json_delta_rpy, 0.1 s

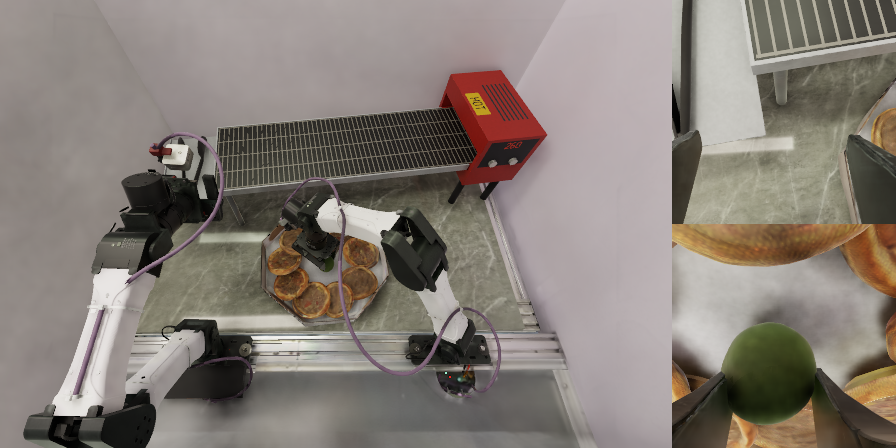R 239 16 44, 4 5 -100, 79 -61 0, 42. L 286 296 291, 89 -3 -45, -3 -100 0, 81. Camera -121 -3 856, 51 -1 -86, -1 -100 1

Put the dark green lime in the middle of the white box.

{"right": {"position": {"x": 0.0, "y": -0.3, "z": -2.9}, "grip": 0.43}}
